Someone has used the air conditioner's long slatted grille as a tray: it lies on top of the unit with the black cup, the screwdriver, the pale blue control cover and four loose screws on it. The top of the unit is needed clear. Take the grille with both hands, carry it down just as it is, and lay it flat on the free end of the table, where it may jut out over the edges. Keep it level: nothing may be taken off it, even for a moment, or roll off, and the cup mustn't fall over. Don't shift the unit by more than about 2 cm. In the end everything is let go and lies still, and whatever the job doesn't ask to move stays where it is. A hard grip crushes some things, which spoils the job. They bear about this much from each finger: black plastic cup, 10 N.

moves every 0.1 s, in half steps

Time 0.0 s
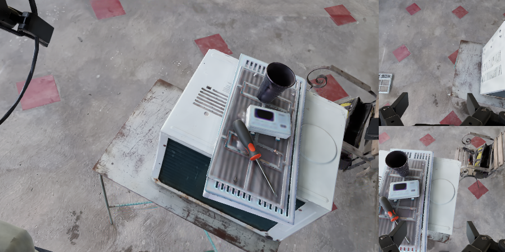C558 R601611317508588547597504476088e552564174 L440611357512587547597501475088e421564207

R499504498496502506500 L507506495493494498500
R498510494489506512500 L514510493489488498500
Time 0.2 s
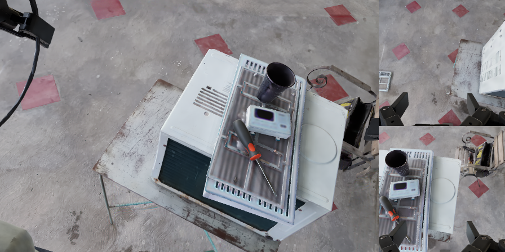C558 R601611316507589545597506475088e552563175 L441612356511589545597499477088e421563208

R497516492482508521500 L524514489482482496500
R497516492479510524500 L528516488477478495500
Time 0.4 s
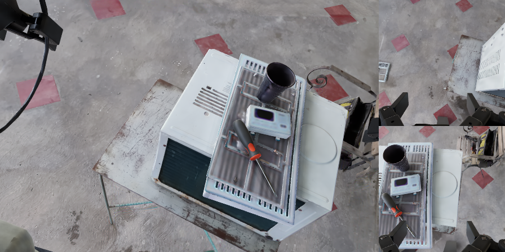C558 R600613315501592539595512471088e554560179 L443614355510591539599496485088e423561210

R497518491478512529500 L531520485473476495500
R496518489476514529500 L533518486473474495500
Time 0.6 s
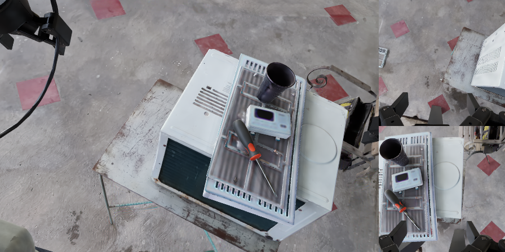C558 R600616314493595532592519465088e556555183 L447616354509595531600493494088e425557214

R497518486476514528500 L533518484473472495500
R498516488476514528500 L532516482473472495500
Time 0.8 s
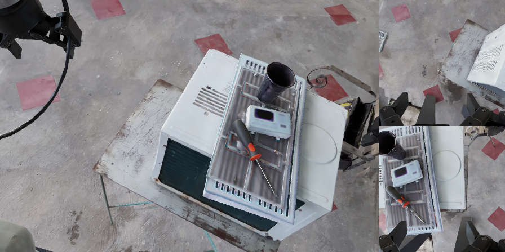C558 R599618313485596524587524458088e558551188 L450618352508597522599491505088e427553218

R497516486476516528500 L533516484473474495500
R499516485474516528500 L533516484472474493500
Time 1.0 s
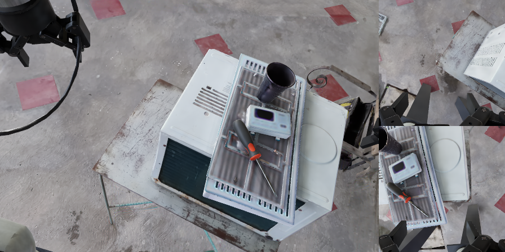C558 R599620311476596517582529450088e560548194 L453620350508599513598490516088e429550223

R499514485473514526500 L531518485470474494500
R498514488473514526500 L529516486471474495500
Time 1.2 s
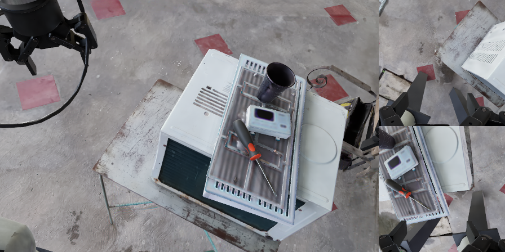C558 R599621309468594509576531443088e563544200 L456622348510599504596490526088e430547228

R499514485473516526500 L531514487473472495500
R499512485475516526500 L531514487473472495500
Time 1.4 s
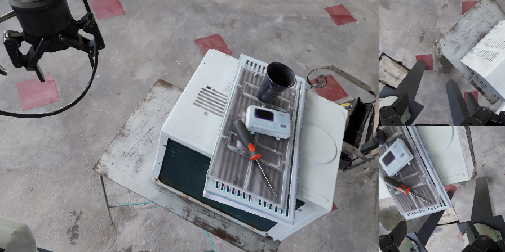C558 R599623308459591502569532435088e565542206 L460624347512599495592491537088e432545233

R501512485475516526500 L528514484473474495500
R498512484473516524500 L529514486473474495500
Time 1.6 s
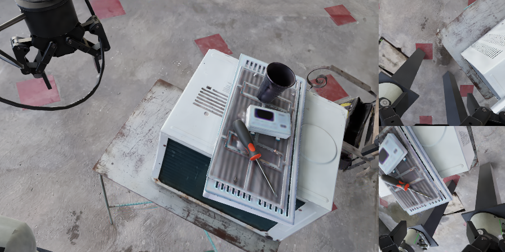C558 R599625306451587496562532428088e567540212 L462626345515598486588494547088e433543238

R500512483473516524500 L530512488473472495500
R500510487472516523500 L530512488473472495500
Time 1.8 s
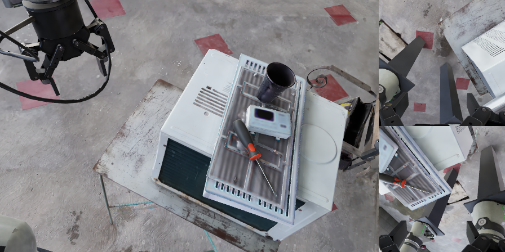C558 R598626304445583492557530423088e569539217 L465627343517596480584496554088e433541241

R501510485472518523500 L530512488473474495500
R501510485472518523500 L530514488471474495500
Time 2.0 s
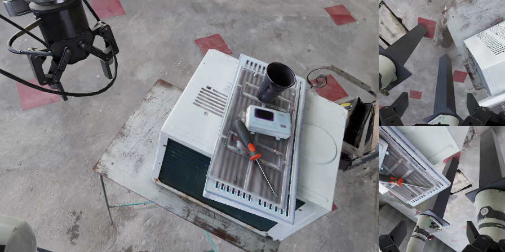C558 R598628302437576486547524415088e573538224 L468629342523593471577502564088e434539247

R501512485472518523500 L530514488471474495500
R501510485472516523500 L530512489473474495500
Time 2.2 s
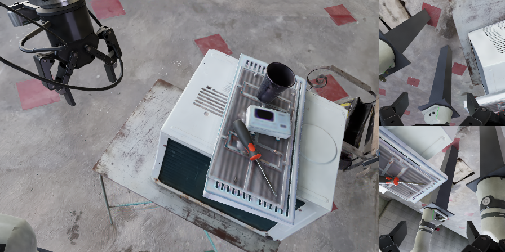C558 R598629300430569483540519410088e575537230 L471630340527589463570508571088e434538252

R499510485472516523500 L530512488473474495500
R502510487471518521500 L527510486473474495500
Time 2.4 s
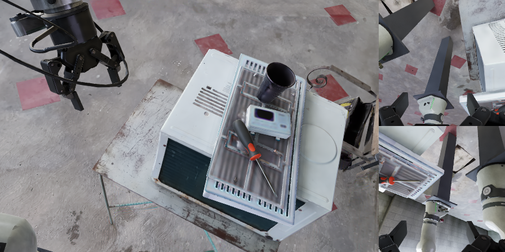C558 R598630299425563481535514407088e577538235 L474631339531586459565512575088e435538255

R502510487471518519500 L528512490473472495500
R500510487471518519500 L529512492473472495500
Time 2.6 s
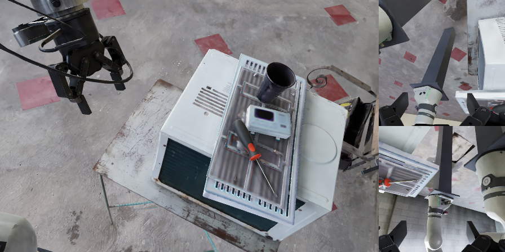C558 R598632297418554480526503403088e581538241 L477633338539579453555521581088e435537260

R500510487471518521500 L530512489471474495500
R501512485471518521500 L528514488471474495500
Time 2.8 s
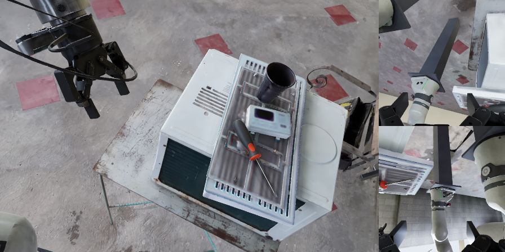C558 R598633295413546480519494402088e583540246 L480634336544573449548529583088e435537263

R502512487469518519500 L528514490473474495500
R500512489468518518500 L528514490473474495500
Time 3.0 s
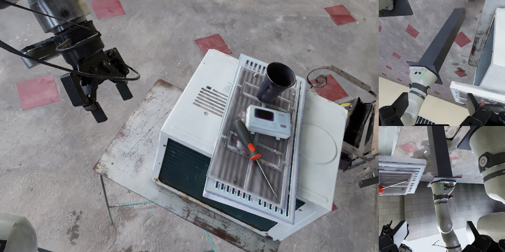C558 R598634294409537481513484402088e586541250 L483636335551567446540537584088e434537267

R499512490470518517500 L530514489473474495500
R500512489470518517500 L529514492471472495500
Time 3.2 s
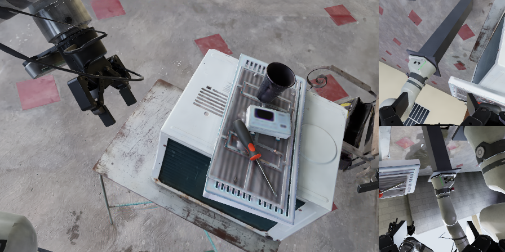C558 R598636293407532483510476403088e588542254 L485637334555563445535543583088e434537269

R499512490468518518500 L529516492471472495500
R497514491468518518500 L532514493473474495500
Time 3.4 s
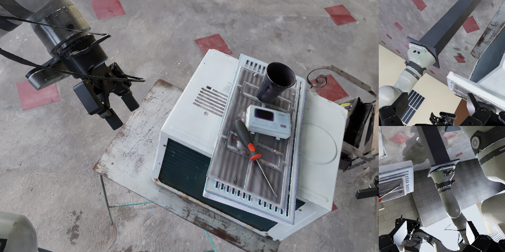C558 R598637291403522487504462408088e592545258 L489639333563554445525553581088e434537272

R497516492470518517500 L533516493473474495500
R497516492469518515500 L532518493473474495500
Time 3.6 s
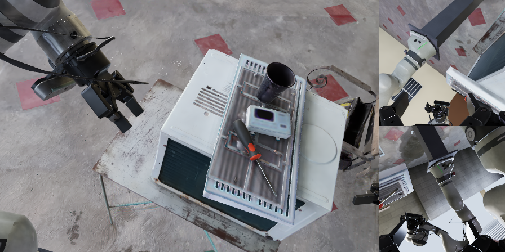C558 R598639290402515491501452412088e594547261 L492641332569547446519561577088e434537275

R495516493469518515500 L530520494473474495500
R494518496467518516500 L532518495471472495500
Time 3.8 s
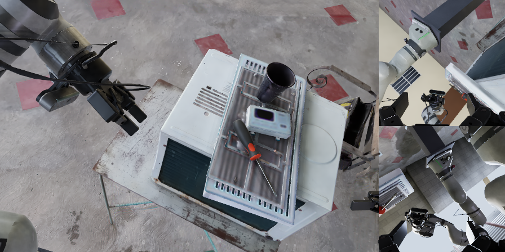C558 R597641289400509496498442419088e597549263 L495643331575540448513569572088e434537277

R492520496467518516500 L535518496471472495500
R492522496467518516500 L534520494473474497500
